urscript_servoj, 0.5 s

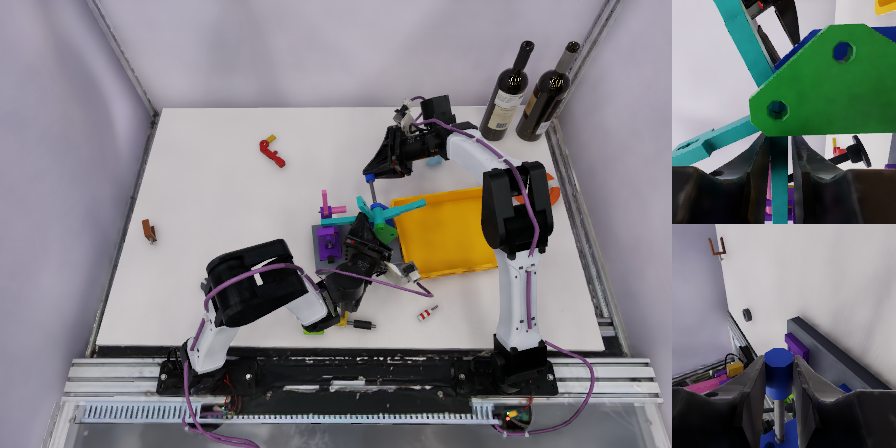R joints 13 129 101 -27 -53 33, 449 -42 122, 14 86 -49, 5 -50 -86, 20. L joints -65 118 39 78 -42 91, 307 -23 136, 92 -39 -1, 0 3 -100, 12. Camera -170 12 970, 49 3 -87, 1 -100 -3
servoj([0.2322, 2.2600, 1.7580, -0.4650, -0.9181, 0.5822]) # right
rq_move(195) # right
servoj([-1.1372, 2.0652, 0.6847, 1.3689, -0.7291, 1.5964]) # left
rq_move(219) # left

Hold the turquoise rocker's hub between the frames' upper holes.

servoj([0.2334, 2.2347, 1.7665, -0.4767, -0.9128, 0.5779]) # right
rq_move(255) # right
rq_move(255) # left
